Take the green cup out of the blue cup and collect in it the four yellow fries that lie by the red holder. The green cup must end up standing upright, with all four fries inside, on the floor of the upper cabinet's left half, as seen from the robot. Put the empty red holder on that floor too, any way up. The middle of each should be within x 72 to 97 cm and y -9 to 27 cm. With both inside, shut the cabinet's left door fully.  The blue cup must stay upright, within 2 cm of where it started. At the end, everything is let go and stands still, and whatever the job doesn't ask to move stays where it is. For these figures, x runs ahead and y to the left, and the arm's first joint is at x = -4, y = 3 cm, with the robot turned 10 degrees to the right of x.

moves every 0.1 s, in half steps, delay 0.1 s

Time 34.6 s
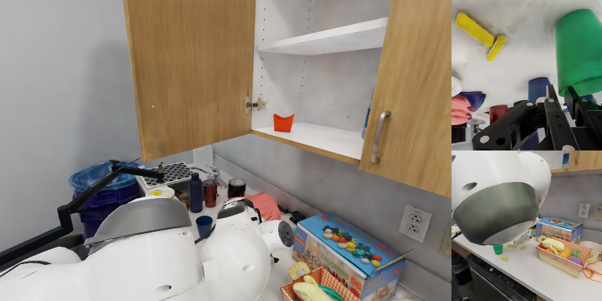C518 R503657425450563559416483448021e487560293

R503500501501500502505
hold
hold
hold
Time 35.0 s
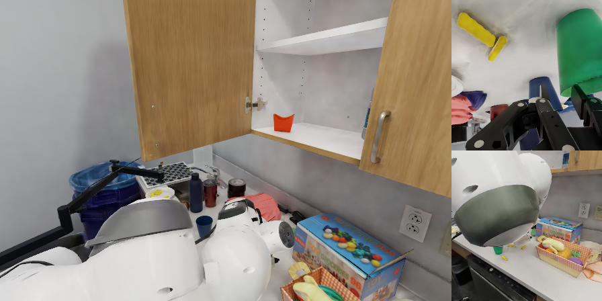C518 R503657425450563560416483449031e487560293

hold
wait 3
R504470492
R508442486
R519438482497486491500
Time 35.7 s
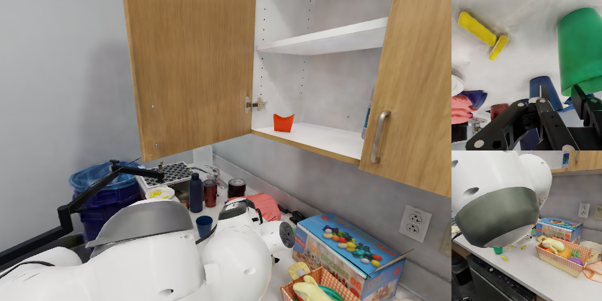C518 R503656425450563560416483448031e487560293

R527442475496472482500
R533464475495462474500
R537480478495456470500
R537492484497454467500
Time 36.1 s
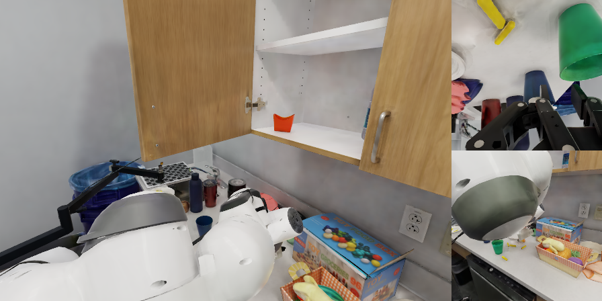C518 R507649423448567553422489438031e486558294

R538498488497454467500
R540500487497454467500
R541502485495452468500
R543500484495452468500
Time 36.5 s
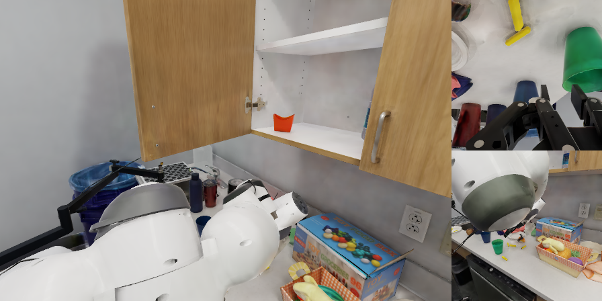C518 R512649422448575541437499422031e487558300

R543498484497452467500
R544496486497452469500
R543496484497452469500
R545496483497452469500
